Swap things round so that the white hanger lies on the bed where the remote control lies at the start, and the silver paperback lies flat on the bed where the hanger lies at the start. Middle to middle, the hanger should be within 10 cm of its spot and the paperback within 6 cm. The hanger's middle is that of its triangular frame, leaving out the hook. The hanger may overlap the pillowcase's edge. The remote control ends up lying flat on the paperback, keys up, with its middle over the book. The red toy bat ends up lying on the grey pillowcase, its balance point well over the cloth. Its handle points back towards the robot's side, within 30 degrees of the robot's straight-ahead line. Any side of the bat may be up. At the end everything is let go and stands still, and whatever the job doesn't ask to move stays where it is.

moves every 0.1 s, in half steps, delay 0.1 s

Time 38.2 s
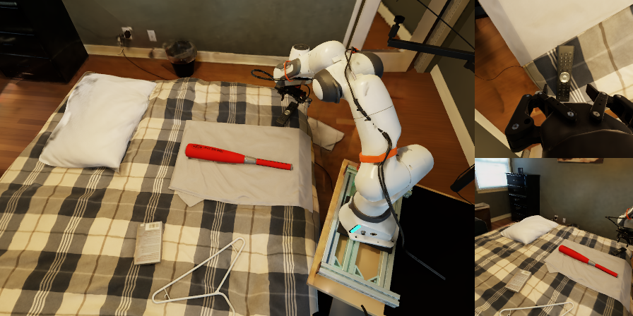C555 R565776536501600500415501553087e583649436

hold
R498496499
R498494499
R498496499
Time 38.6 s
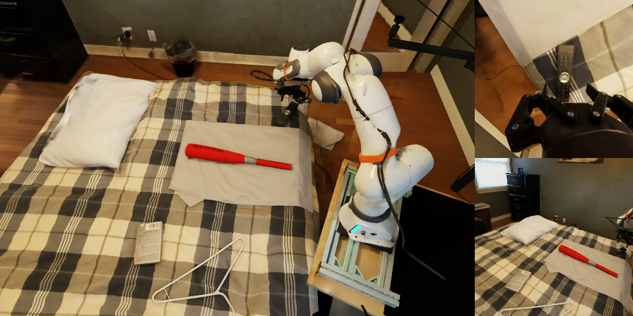C555 R565777536501600499415501553087e583650436

R499496496
R499498496
R501498496
R501498496
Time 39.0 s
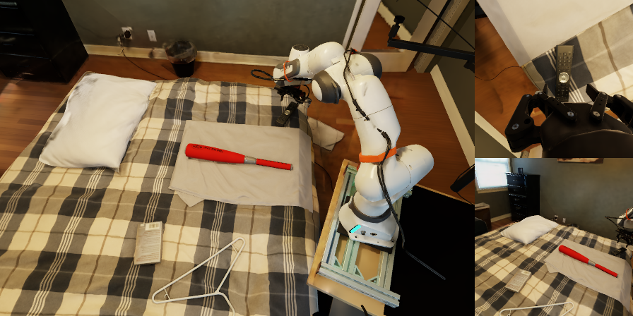C555 R565777536500600499415500553087e583650436

R501498496
R501498496
R501498496
R501498496
R501498496
R501498496
R501498496
R501496498
R499496498
R499496498
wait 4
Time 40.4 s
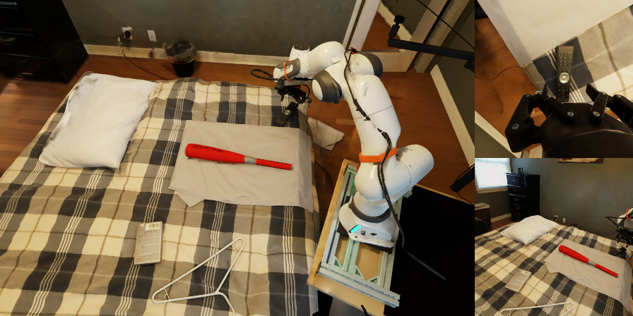C555 R565776536500600499415500553087e583650436

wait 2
R501520502
R501542504
R502564506501502498500
R501580512
R501584518
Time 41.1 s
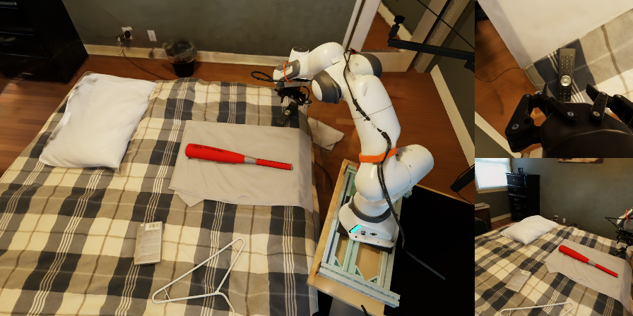C555 R565780534500600498415501553087e583651436

R498580525506502498500
R497568530506504500500
R496556532506504500500
R496546530506504500500
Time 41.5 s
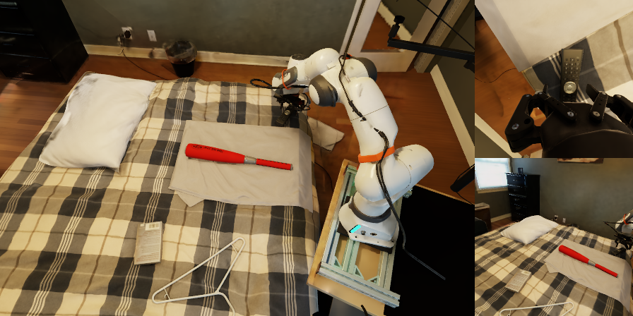C555 R566789533501600497416502553087e581656438

R496540530507502502500
R497538530507502502500
R497538528505504503500
R499540527
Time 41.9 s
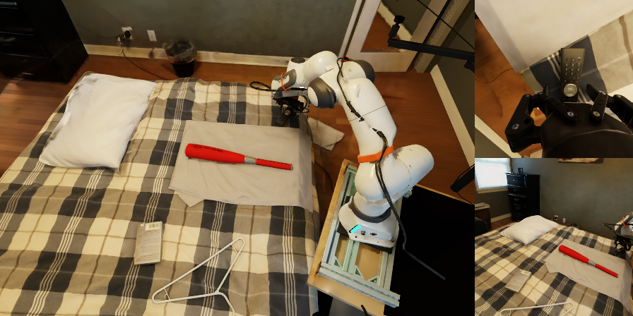C555 R565792533501600498416502553087e581659439

R499536527
R499532527
R497526528
R497522528
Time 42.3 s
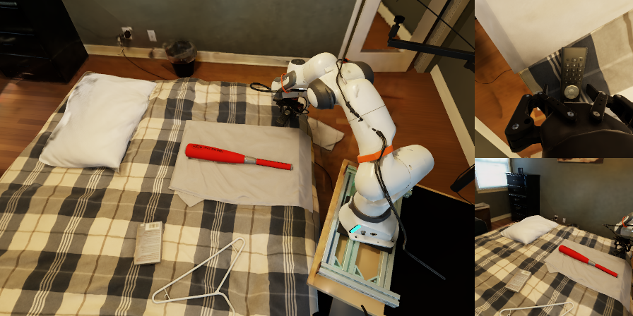C555 R566794533501600497416502554087e581660439

R496520526
R498520525
R499518521
R500516516
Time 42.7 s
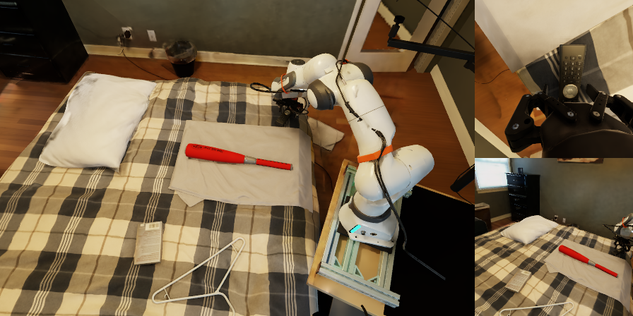C555 R565795535500600499416501554087e582662440

R498508509
R497502505
R496496501
R498494499
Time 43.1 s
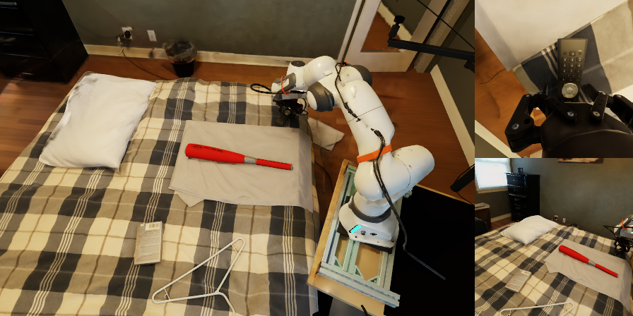C555 R565798537500600500416500555087e582665441

R499494496
R502496493
R502496493
R502496493
R502496493
R502496493
R502496493
R502496493
R502496493
R502496493
R501496496
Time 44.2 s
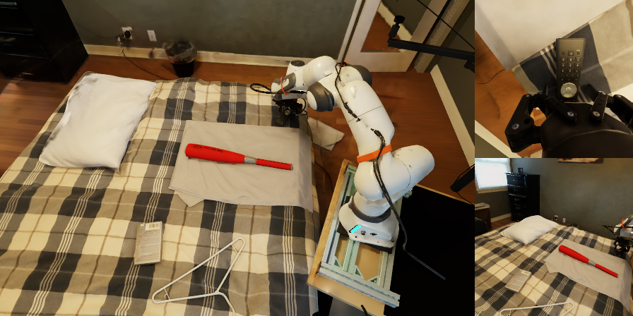C555 R565798537500600500416500555087e582665441

R501496496
R499496498
hold
hold
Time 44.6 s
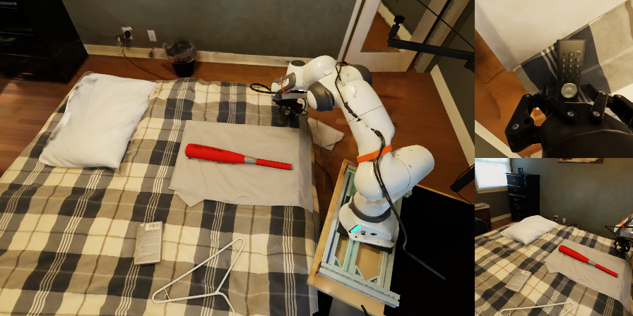C555 R565797537500600500416500555087e582664441

hold
hold
hold
R502500499499498498460
R502500499499498498460
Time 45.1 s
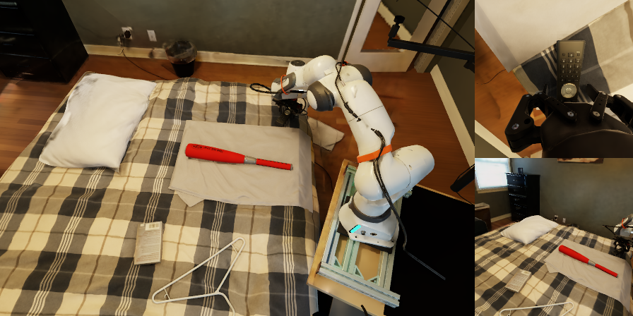C555 R565797536500600500416500555085e582664441

R502500499499498498460
R502500501499498498460
R502500501499498498460
R502500501501500498460
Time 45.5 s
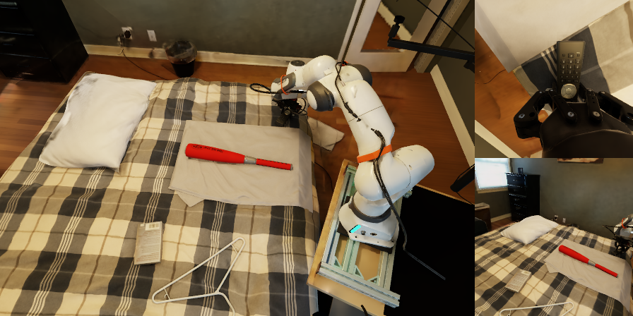C555 R565797536500600499416500555050e582664441

R502500501502500499460
R502500501500500500460
R501500502500500500460
hold
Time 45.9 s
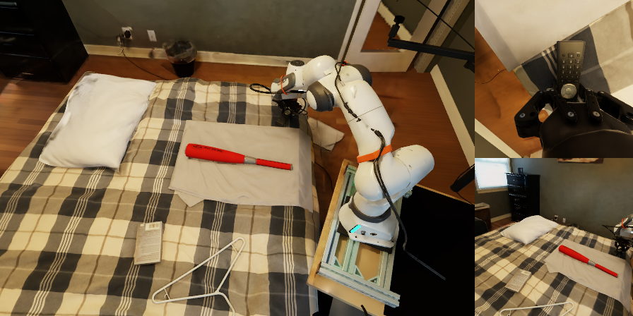C555 R565797536501600500416501554050e582663440

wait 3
R501478502
R501456502
R486426477500486500490
R470402450500474500490
R457408422498462501490
R450420406498456501490
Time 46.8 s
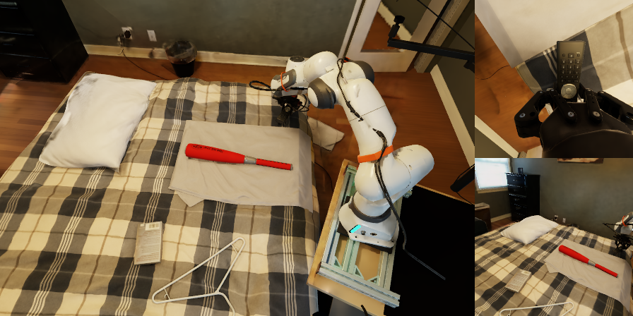C555 R563789535501600500413501549050e581658438

R460444411499460502490
R463460413501458502490
R463468415501456504490
R470476431503462503490
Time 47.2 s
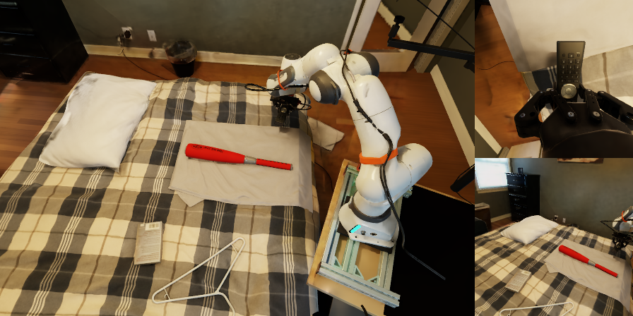C555 R557781523502600498405503531050e579646432

R463472429503460505490
R458468428503456505490
R463468437503460505490
R458466435505458505490
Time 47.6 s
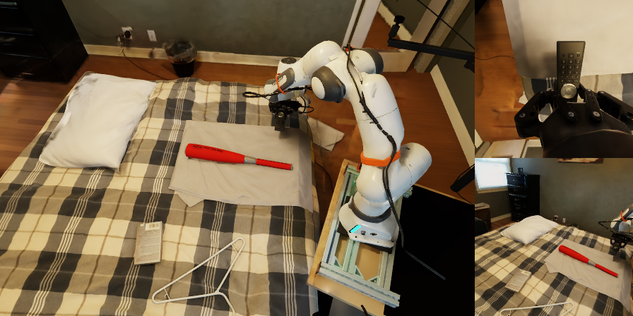C555 R551778512503600497401503510049e578639427

R457466431505456505490
R462470442505462505490
R459470436503460505490
R456470433503456505490
